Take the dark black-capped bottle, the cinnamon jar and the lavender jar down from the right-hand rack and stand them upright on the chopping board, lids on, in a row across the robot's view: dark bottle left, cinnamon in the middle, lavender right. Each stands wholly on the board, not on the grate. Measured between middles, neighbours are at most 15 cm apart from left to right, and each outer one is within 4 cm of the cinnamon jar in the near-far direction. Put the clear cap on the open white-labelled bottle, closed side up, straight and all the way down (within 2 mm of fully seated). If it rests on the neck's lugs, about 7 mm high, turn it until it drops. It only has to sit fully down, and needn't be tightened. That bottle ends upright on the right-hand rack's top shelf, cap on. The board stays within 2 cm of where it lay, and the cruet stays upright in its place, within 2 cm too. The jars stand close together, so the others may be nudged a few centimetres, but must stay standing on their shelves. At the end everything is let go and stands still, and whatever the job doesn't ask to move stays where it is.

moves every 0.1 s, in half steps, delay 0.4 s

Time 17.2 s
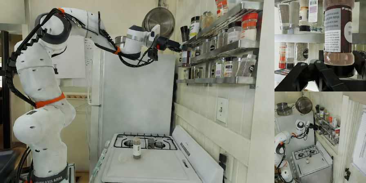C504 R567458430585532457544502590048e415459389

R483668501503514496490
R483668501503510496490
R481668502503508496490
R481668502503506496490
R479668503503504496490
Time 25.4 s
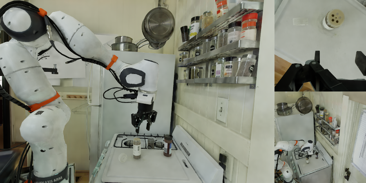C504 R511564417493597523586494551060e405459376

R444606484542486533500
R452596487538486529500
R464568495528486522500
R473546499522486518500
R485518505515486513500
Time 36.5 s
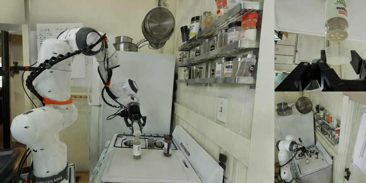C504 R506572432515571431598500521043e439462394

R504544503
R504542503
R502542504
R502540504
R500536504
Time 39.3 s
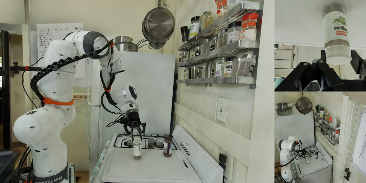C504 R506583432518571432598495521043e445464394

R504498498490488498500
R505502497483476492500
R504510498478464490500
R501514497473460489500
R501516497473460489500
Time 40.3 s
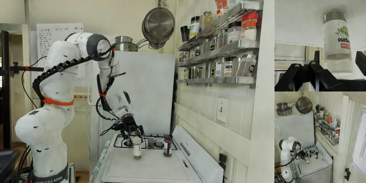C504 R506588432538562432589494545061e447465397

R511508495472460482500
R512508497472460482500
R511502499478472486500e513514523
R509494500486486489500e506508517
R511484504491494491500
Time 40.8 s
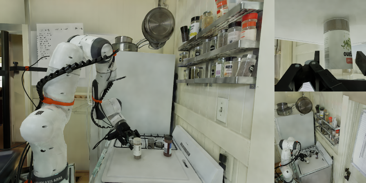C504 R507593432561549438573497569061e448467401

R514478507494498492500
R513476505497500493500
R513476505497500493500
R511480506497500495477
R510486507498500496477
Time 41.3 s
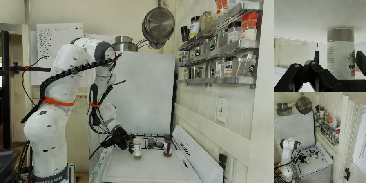C504 R507596431572541443562501579061e450468404

R504490505499500498479
R502496504499500498490
hold
hold
R498486501
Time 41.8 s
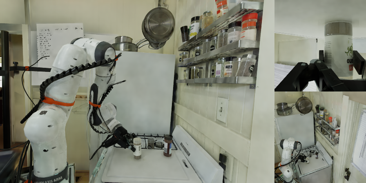C504 R508594431573538443562500579043e449468404

R498472501
R498448501
R496426497
R496436495
R496456491
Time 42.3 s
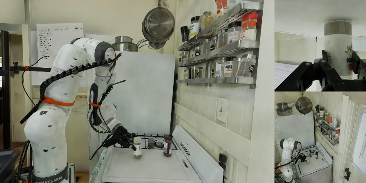C504 R509593431573537443562499579038e449468404

R494480487
R492498484499500507500
R492506484500500509500
R493508485500500509500
R495504489
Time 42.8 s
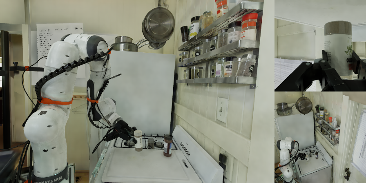C504 R509583433574535443562498579038e441465402

R497498493
R496496497
hold
hold
hold
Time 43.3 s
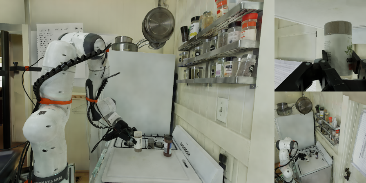C504 R509584431573537443562500579038e439464400

hold
hold
hold
hold
hold
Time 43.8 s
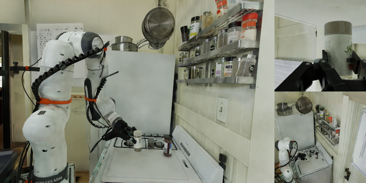C504 R508583431573537443561500579038e437463400

hold
R501484502
R501466502
R505418502
R510376502
R522340499500492496500
R531320495501488493500
R542316485501484493500
R548320475499482494500
R548328471500482496500
R546336472501480497500
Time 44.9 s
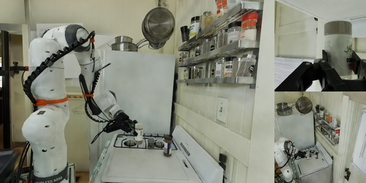C504 R510569432572540443561502579038e421460394

R545342474501480497500
R545346479499480498500
R547346482499480498500
R553344486499480498500
R558342488497482499500
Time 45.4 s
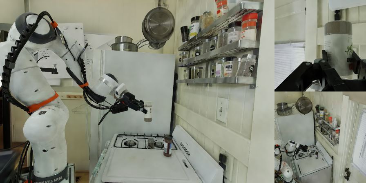C504 R521537430579538451553500585038e394463383

R562344491497482499500
R565346492497482499500
R565348494498482501500
R567348493498482501500
R570350494498482501500e540482492
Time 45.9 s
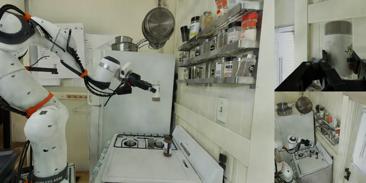C504 R530508426584538461543499590038e385466374

R571354496499482503500e549478497
R574358498500482504500
R581358498500482504500
R585358498500484504500
R586358500499482507500
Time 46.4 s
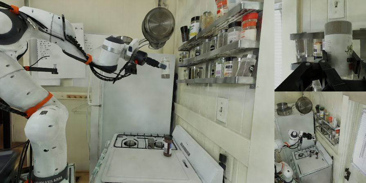C504 R539481423588536470533499594038e385466371

R588358503499482507500
R590358504498482505500
R593356505500482504500
R593362505500484504500
R591366506498484505500
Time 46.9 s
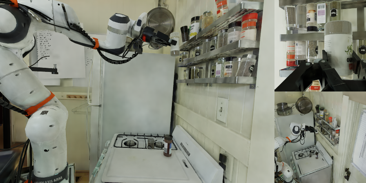C504 R548452419591535480522499598038e392463370

R583386508498488505500
R575406509496490506500
R561438513497494508500
R551460514497496508500
R539484513497500508500
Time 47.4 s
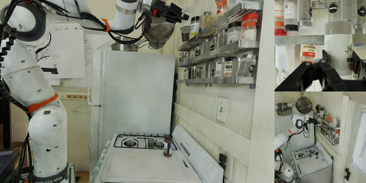C504 R559421417593535492509498600038e408459372

R532498512499500507500
R525508511499502507500
R521514508499502507500
R519516507499502507500
R519516507499502507500
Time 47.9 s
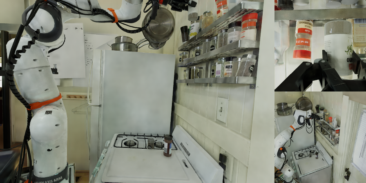C504 R566408417594535497504499600038e418458375

R518514505498502505500
R513508505
R507502501
hold
R496498497
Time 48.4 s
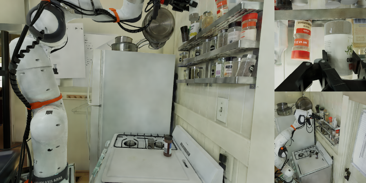C504 R567409417593536496504499600038e421458376

R496498497
R496500497
R496502497
R497502499
R497502499
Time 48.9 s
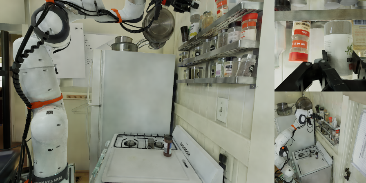C504 R569409418593537495505500600038e423458378

R497502499
R497502499
R497502499
R525502497500506500500
R554500497500514500500
R579498494500516500500
R599494496501516497500
R607492492503512496500
R606490490503510496500
R593488492505506496500
R583488492503504496500
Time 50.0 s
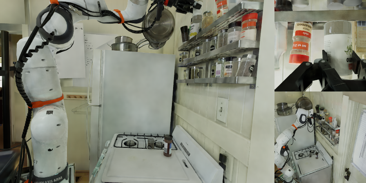C504 R573410417592539492508502600038e427458380

R557500495
R537512498
R522510499
R513512499
R510514498
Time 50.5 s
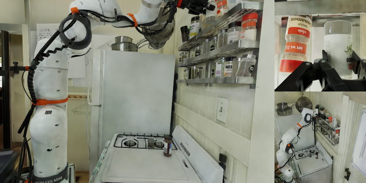C504 R588411416592538488513501599038e440461386

R510520498
R508518494
R505518491505500496500
R502516490505500496500
R500518491506502495500
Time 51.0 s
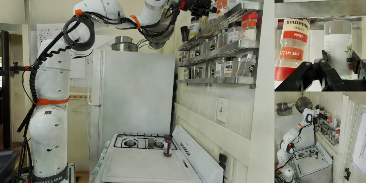C504 R591414416591539488513502599038e443462387

R498520492506502495500
R498516492506502495500
R499512494505502496500
R499506494505502496500
R499504494505502496500
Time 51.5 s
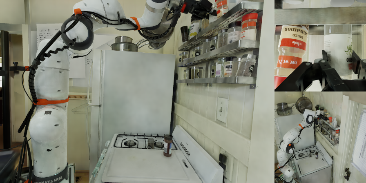C504 R592417417591539488512502599038e442461386

R499504494505502496500
R502504495505502496500
R500502496505502496500
R500502496
hold
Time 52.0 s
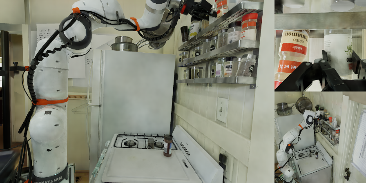C504 R592418416591539488512502599038e440461385

hold
hold
hold
hold
hold
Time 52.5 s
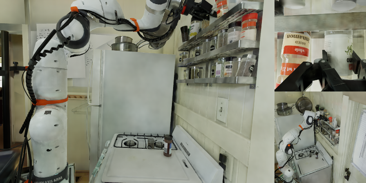C504 R592419415592538488513500599038e439461385

hold
R503498501500500500515
R503498501500500500515
R503496501500500500513
hold
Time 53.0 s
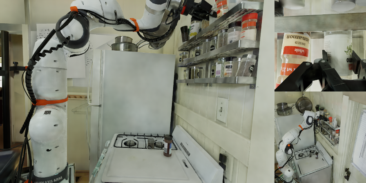C504 R592419416592538488513500599038e439460384

hold
hold
R488496503
R476496505
R452494507
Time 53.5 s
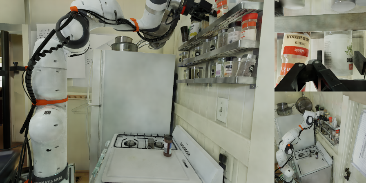C504 R592419416592538488513500599053e438460384

R432496505
R403504505
R381512505
R381534491499498507500
R390554476500494509500
R419586445501490511500
R445612420500486513500
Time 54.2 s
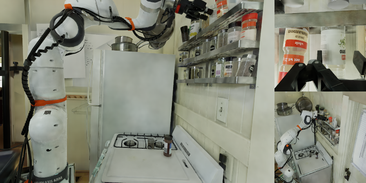C504 R584416418593535489512500599053e432459382

R468630407500482515500
R477638403500478515500
R478626415502476514500
R479612431501476513500
R477582456502478510500
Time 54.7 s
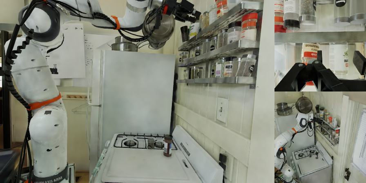C504 R570424411592539491510500600053e416458374

R481558474502482508500
R485534492502486504500
R490518502501488502500
R494510507501490502500
R499508507501490502500
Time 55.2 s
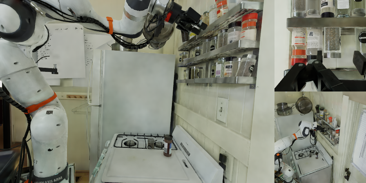C504 R568443395589546498502500600053e406460364

R500506504501492502500
R501504502501492502500
R500502500500494500500
hold
hold
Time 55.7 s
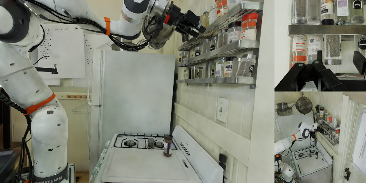C504 R567446394589546501499500600053e404461362

hold
hold
hold
hold
hold
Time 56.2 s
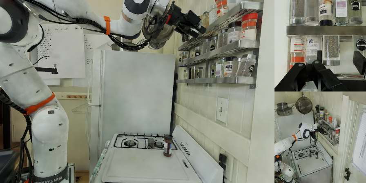C504 R567447394588547503496500600053e404461361

R529512504500510500500
R555524510500518500500
R562526511500520500500
R581528513500528500500
R594524512499532498500
R585512507501530497500
R592502499500524496500
R590492489500516496500
R576484484500514496500
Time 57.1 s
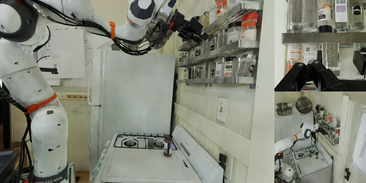C504 R573453397588548498502500600053e409460365

R571484482500510496500
R564484486503510496500
R556486487503508496500
R542488491502506499500
R532488494
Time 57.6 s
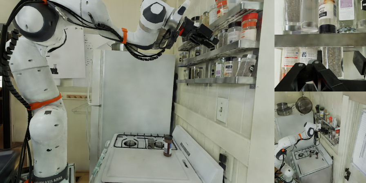C504 R585455398587548491510501599053e419458372

R523490493
R519490493
R516492492
R516494492
R515496493499504498476
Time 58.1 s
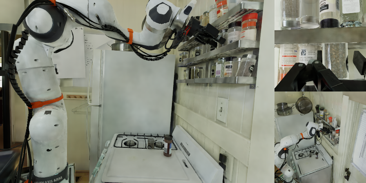C504 R590455397587548490512500599053e424458374

R511498495500504500476
R506500499500502500479
R502498499500502500486
R498500501500502500486
R496500500500502500486
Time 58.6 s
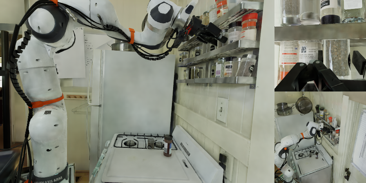C504 R592454396588547489513500599047e426458375

R494488501
R494476501
R496468500
R496462502
R499474503
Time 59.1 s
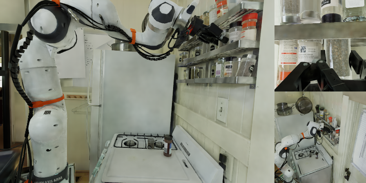C504 R593454396588547488513500599043e427458375

R500484504
R502494504
R502498504
hold
R499496503
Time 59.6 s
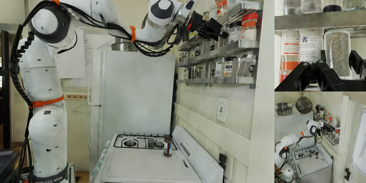C504 R592449396588546487515500599043e427458376

R498496501
hold
hold
hold
hold
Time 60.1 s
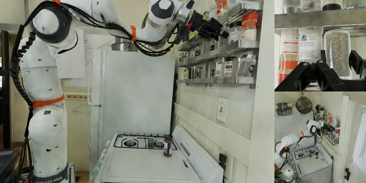C504 R593449396588547487514500599043e428458376

hold
R486502502
R473500504
R452500505
R432502505
R417504506
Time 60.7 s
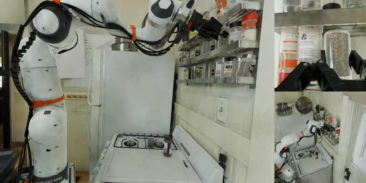C504 R593448396587547488514500599043e427458376

R408508506
R405518505
R408526506
R419558500504504498490
R428590498504508498490
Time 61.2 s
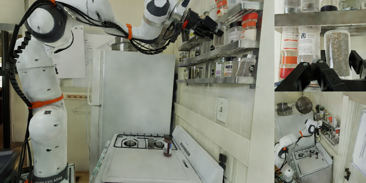C504 R587447398587547488513501599043e423458374

R440626495503510496490
R449648495503510496490
R454660497502508495490
R454664497504508494490
R453662498504508494490
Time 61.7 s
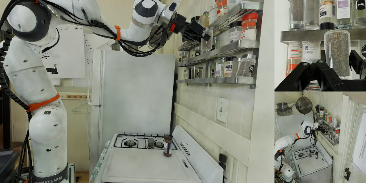C504 R575453399586549487514501599043e412459370

R451660499504508494490
R449658500504506494490
R449656500504506494490
R451654499505506496490
R453652498506504495490
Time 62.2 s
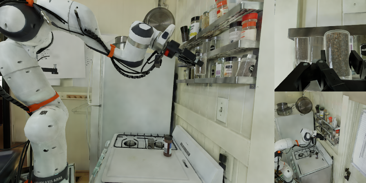C504 R571479398585549481520502598043e406460371

R453646500506504495490e487502543
R459644502505502497490e497500541
R461644503505502497490
R464642503506500499490
R467646504506500499490
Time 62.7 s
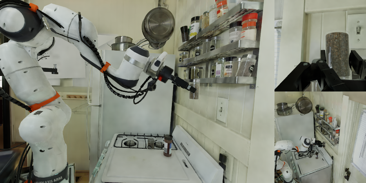C504 R565509397585547476525503597043e404460375

R467648504507500501490
R466656503507502501490
R465660501505504502490
R463664502
R464666503
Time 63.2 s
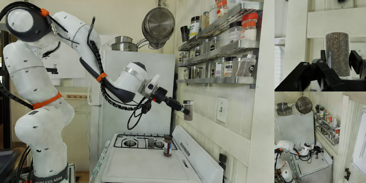C504 R561531397585546475527503596043e406459380

R467664504
R469662505
R475650507506500499490
R479642507506500499490
R482624508506498499490
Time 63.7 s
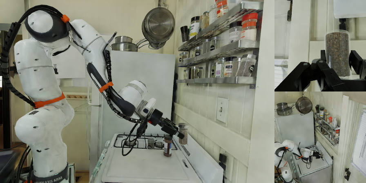C504 R557560396584547473529502596043e420458382

R483612510507498501490
R485590509507498501490
R487574510507498501490
R490556511506496499490
R490542511506496499490
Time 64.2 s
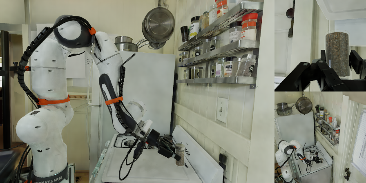C504 R555584396584546472530503595043e439461384

R487528510507496501490
R485520509507496501490
R485512509506496499490
R484512508506496499490
R482512508506496499490
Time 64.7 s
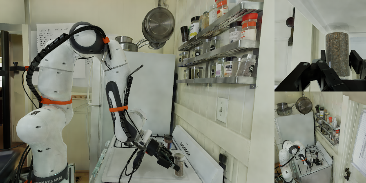C504 R555595396584546472531503595043e449464386

R482512508507496501490
R480512505505498502490
R483508501
R487504500
R490502498
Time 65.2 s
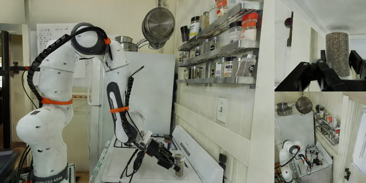C504 R555596397584546473530502595043e450464386

R490502498
R492502497
R492502497
R494502496
R496502497
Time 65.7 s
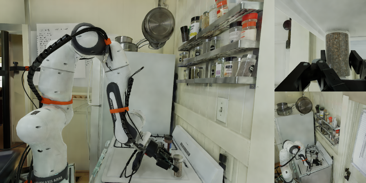C504 R554597398585546474529500596043e450464386

R498502496
hold
hold
hold
hold
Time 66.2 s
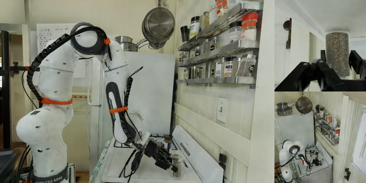C504 R553597397585547474529500596043e449464386

hold
R502500499500500500514
R502498499500500500511
R502498499500500500511
R503496501
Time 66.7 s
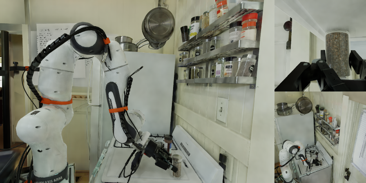C504 R553597397584547474529500596043e449464386

R500482504
R497468508
R485436511
R475408514
R473374517
